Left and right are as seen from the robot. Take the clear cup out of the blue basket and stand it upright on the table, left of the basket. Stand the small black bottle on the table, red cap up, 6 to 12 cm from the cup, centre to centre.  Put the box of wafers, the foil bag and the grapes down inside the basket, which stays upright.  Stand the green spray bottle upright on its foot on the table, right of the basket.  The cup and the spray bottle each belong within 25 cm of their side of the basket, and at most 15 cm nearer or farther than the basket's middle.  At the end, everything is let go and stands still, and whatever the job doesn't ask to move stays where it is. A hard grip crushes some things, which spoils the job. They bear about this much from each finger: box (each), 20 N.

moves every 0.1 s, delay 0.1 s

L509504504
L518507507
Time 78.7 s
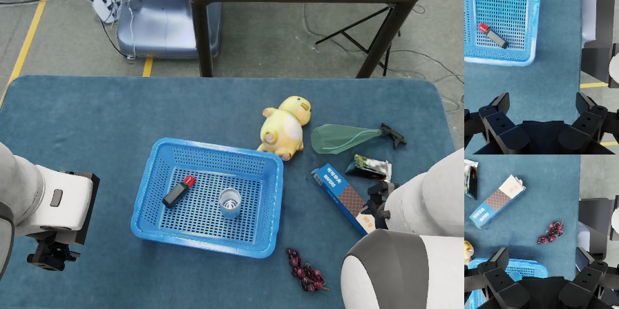C567 R558644270499600500494500400085e553558152 L434644275501600498494498400085e427558158

L537516516500502500500
L554524523
L572532530500502500500
L582537534499502500500
L587540537
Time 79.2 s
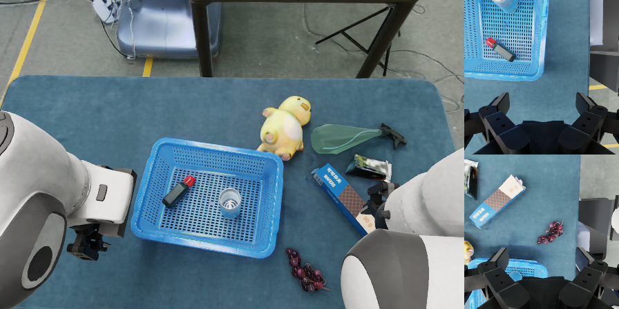C567 R558644270499600500494500400085e553558152 L448649280500600501490501400085e429555166

L589541539498502499500
L588544541498502499500
L588546541497501499500
L581550539497501499500
L574552537
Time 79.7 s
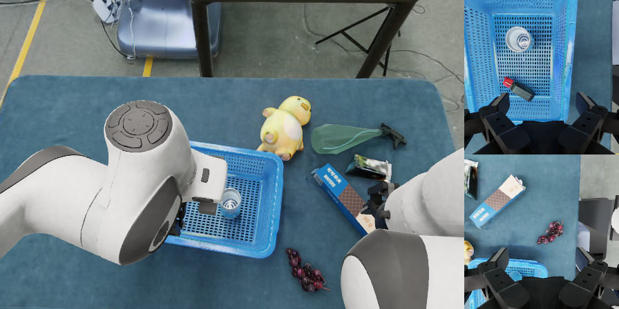C567 R558644270499600500494500400085e553558152 L479663292500600502485502401085e435551191

L558553531498500500500
L545552525
L529545518
L518537512
L511523508
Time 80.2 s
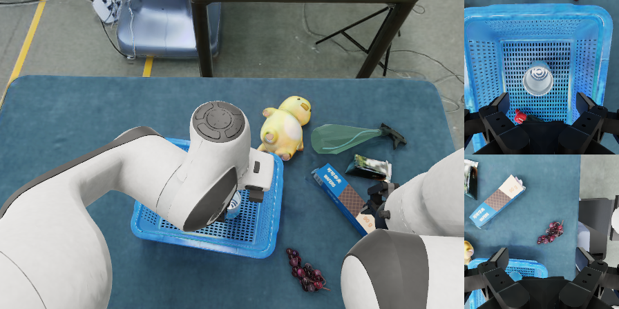C567 R558644270499600500494500400085e553558152 L497680301500600500484500401085e441554215

L507512505
L505505504
L504502503
L504502502
L503503501
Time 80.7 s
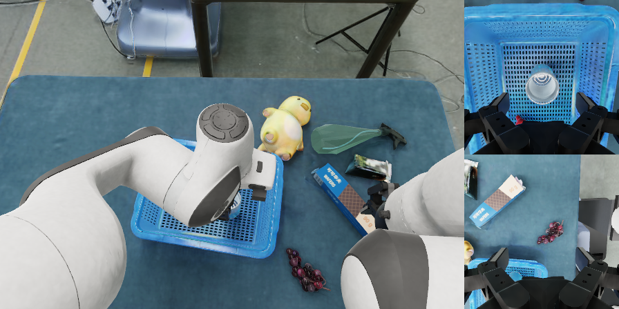C567 R558644270499600500494500400085e553558152 L498683302500600499484499401085e443556220

L503503501
L502503501
L501503501
L500502501
hold
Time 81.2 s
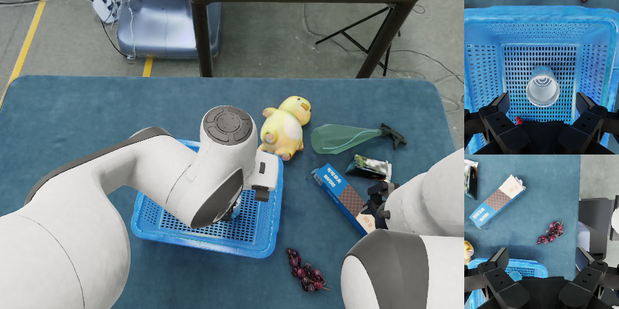C567 R558644270499600500494500400085e553558152 L499684302500600500485500401085e443556221

hold
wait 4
L499509499
L498518499
L498531498
L498542497
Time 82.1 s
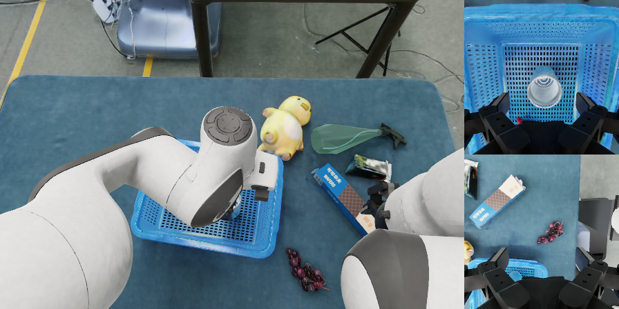C567 R558644270499600500494500400085e553558152 L499686303500600500485500401085e443557222

L498541496
L499536496
L499525497
L499517498
L499508499
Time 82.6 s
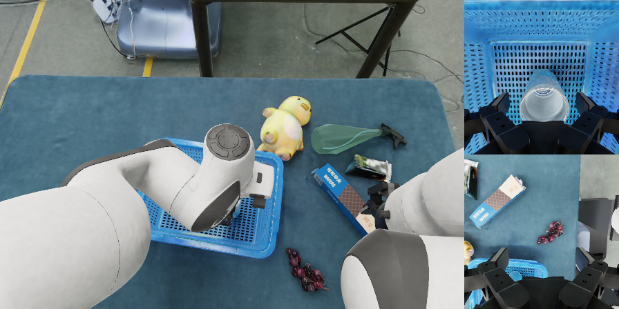C567 R558644270499600500494500400085e553558152 L499699302500600499485499401085e445561230

L499503499
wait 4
L499500498
L499500498
L499500498
L499500498
L499499499
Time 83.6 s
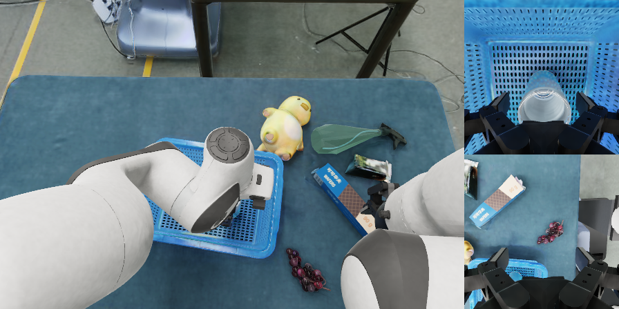C567 R558644270499600500494500400085e553558152 L499701302500600500485500401085e446562231

hold
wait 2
L499498500500501500460
L499498500500501500460
L499498500500501500460
L499498500500501500460
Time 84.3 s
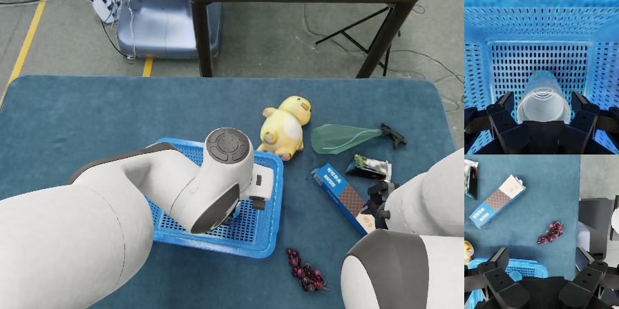C567 R558644270499600500494500400085e553558152 L499701302500600500485500401069e446562231

L499499500500501500460
L499499499500501500460
L499500499500501500460
L499500500500501500460
L499500500500501500460
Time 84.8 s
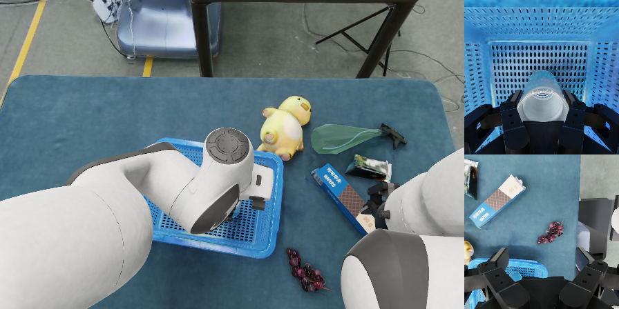C567 R558644270499600500494500400085e553558152 L499700302500600500485500401051e446562231

hold
hold
hold
hold
L500490500
L500481500
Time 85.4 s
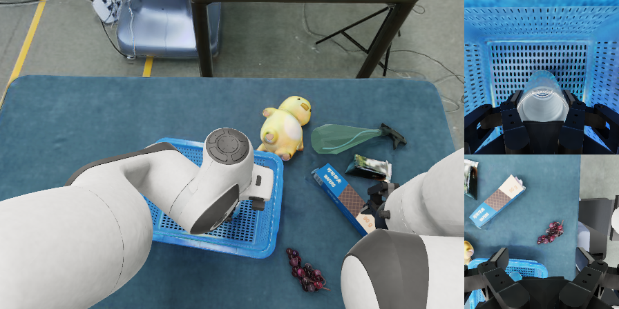C567 R558644270499600500494500400085e553558152 L498700302500600500484500401051e445561230

L496461501
L492445500
L473437502
L457436504
L436450507
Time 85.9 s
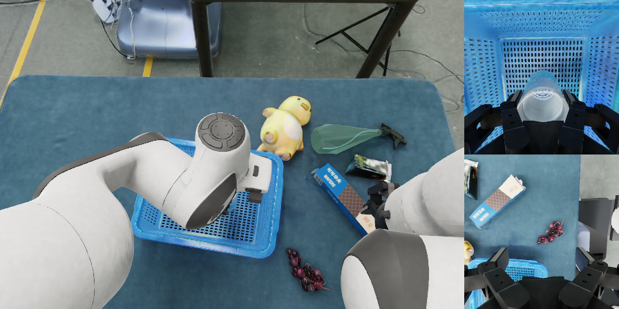C567 R558644270499600500494500400085e553558152 L495687304500600501483501401051e443557222

L420464508
L412481509
L410492509497499499490
L412498509497499499490
L415500509497499499490
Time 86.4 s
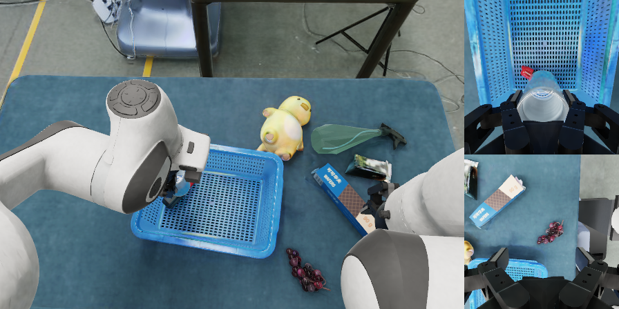C567 R558644270499600500494500400085e553558152 L464676310499600502484502401051e435553211

L418504511
L419507513
L426520513
L433533514
L453547514
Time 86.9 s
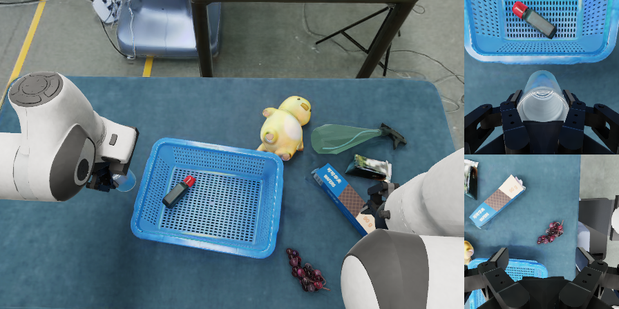C567 R558644270499600500494500400085e553558152 L430677313499600501485500401051e430553212

L471557513
L488555512
L498549510
L502537510
L502528510
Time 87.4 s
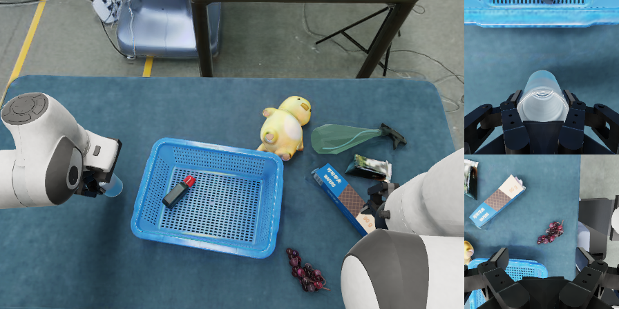C567 R558644270499600500494500400085e553558152 L420694314499600500484499401051e427557224

L502519510
L502515510
L502511510
L502510510
L502509509
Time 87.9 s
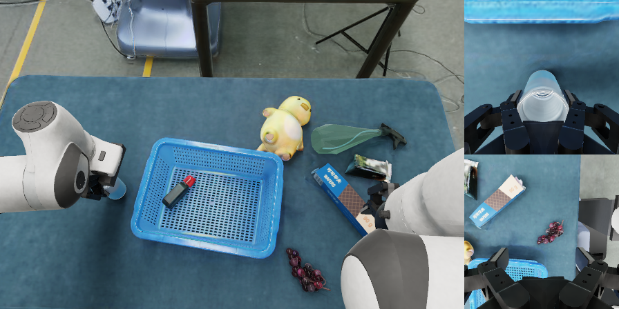C567 R558644270499600500494500400085e553558152 L420699314499600500484499401051e427559228

L502508509
L502507509
L502506509
L502506509
L502506509
L502505507
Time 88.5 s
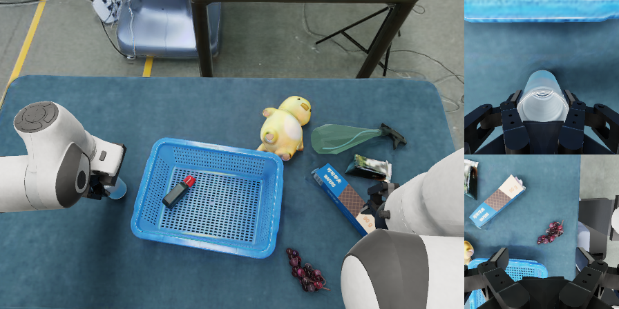C567 R558644270499600500494500400085e553558152 L420700315499600500484500401051e426559230

L502503505
L501501502
hold
L500498499
L500498498
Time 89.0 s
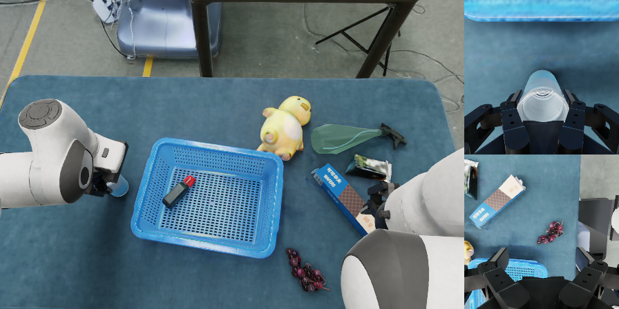C567 R558644270499600500494500400085e553558152 L420702317500600500485500401051e426560232

L499498498
L499498498
L499498498
L500498498
L501498498
L501498498
L500498498
L500498498
L500498498
L500498498500500500534
L500499498500500500534
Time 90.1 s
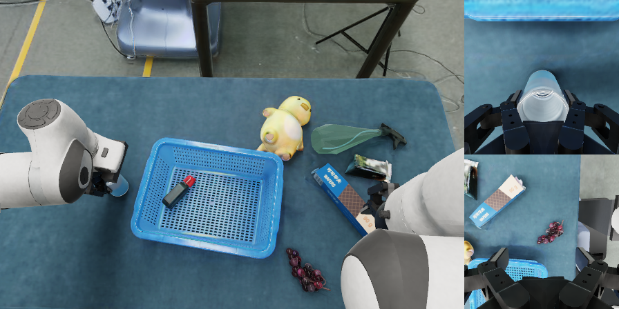C567 R558644270499600500494500400085e553558152 L420701317500600500485500401051e426560232

L500499497500500500534
L500500497500500500527
L500501497500500500519
L500502498500500500510
L500502499
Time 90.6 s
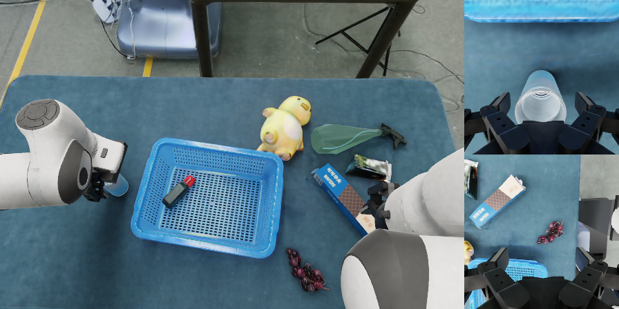C567 R558644270499600500494500400085e553558152 L420701317500600500485500401084e426560231

hold
hold
L500501502
L500501502
L500501502
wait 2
L500491501
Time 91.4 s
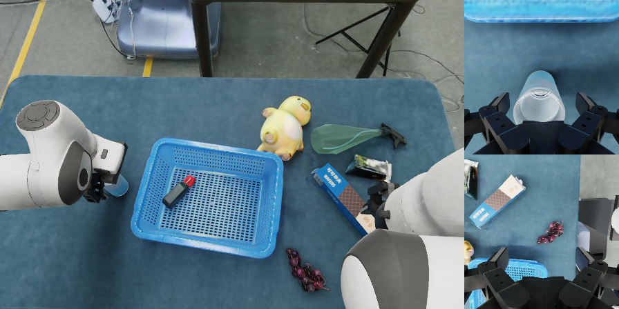C567 R558644270499600500494500400085e553558152 L420701316500600500485500401085e426560230

L500482501
L502468500500499500471
L504456499499497501471
L519456495498488504474
L534459494498478507483
L551470493497469511492
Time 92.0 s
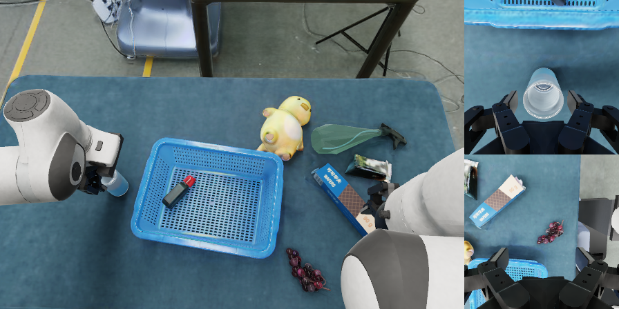C567 R558644270499600500494500400085e553558152 L422691318499600502490502401060e427557225

L545482493497474510500
L550489493496468513500
L552495494495461515500
L559496496493454517500
L563501499492454517500
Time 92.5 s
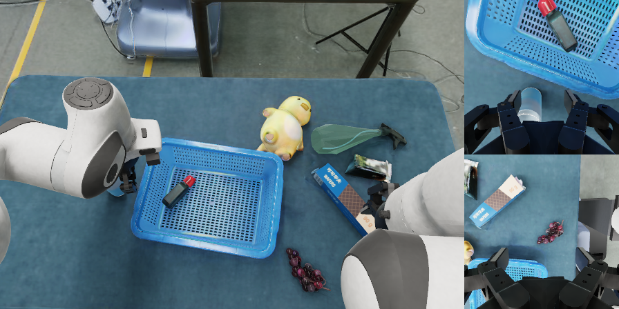C567 R558644270499600500494500400085e553558152 L441685314488599496528499404056e433555221

L563507503491456517500
L550517506491463515500
L538525508492468513500
L522528509494477510500
L511528508495485507500
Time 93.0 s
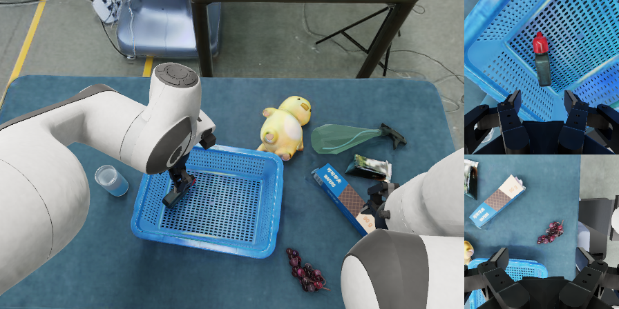C567 R558644270499600500494500400085e553558152 L463687312480596480567499426056e440560230

L504519507496491505500
L501510505497493504500
L500502505498495504500
L499498505499496504500
L499498504499496504500
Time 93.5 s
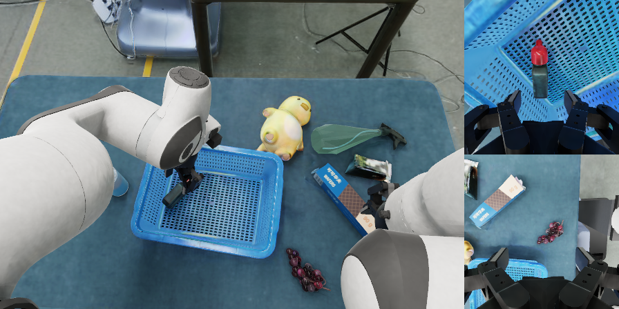C567 R558644270499600500494500400085e553558152 L465694313480595476572498431056e442564237

L499498503499496504500
L499500503499497504500
L499501502499498503500
L500502502
L499502501
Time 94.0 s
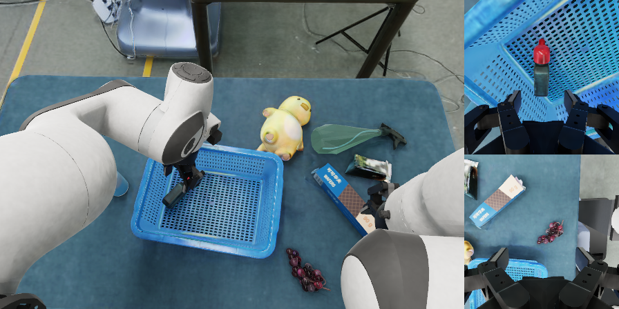C567 R558644270499600500494500400085e553558152 L465693313478594474575499434056e443565238

hold
L498499500
L498498500
L499498500
hold
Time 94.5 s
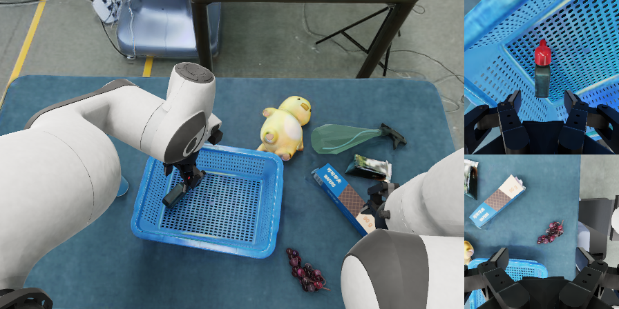C567 R558644270499600500494500400085e553558152 L465694314477594474575500434056e443566239

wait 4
L498509497500502500500
L497520496
L497536495500503499500
L498551496501503499500
L500553498
L500549500
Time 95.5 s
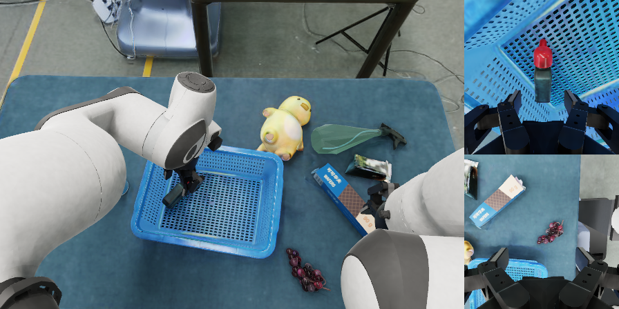C567 R558644270499600500494500400085e553558152 L464701312476593474573500432056e444568241

L501537501
L502526503
L503515504
L503509505
L503506505
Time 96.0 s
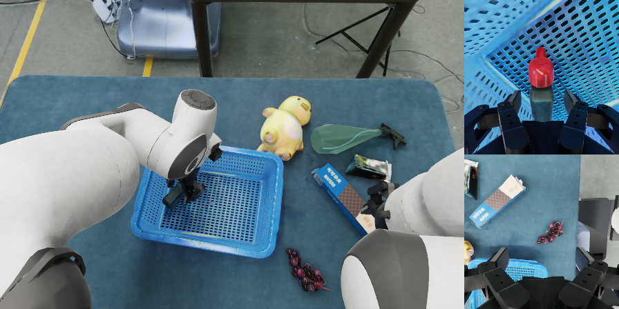C567 R558644270499600500494500400085e553558152 L463711311475593473573499431056e445572246

L502506505
L502506505
L502506503
L501505501
L501504500
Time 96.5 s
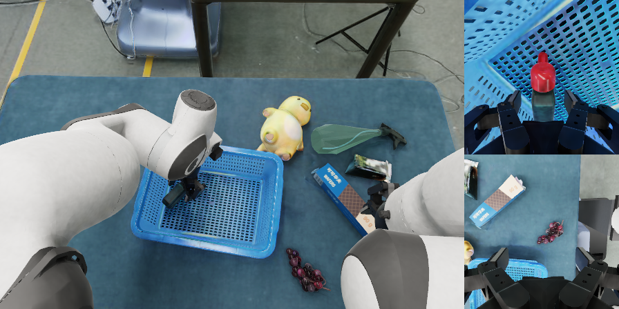C567 R558644270499600500494500400085e553558152 L464712313476594475573500431056e445572246

L500502499
hold
hold
hold
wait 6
L500499499500500500460
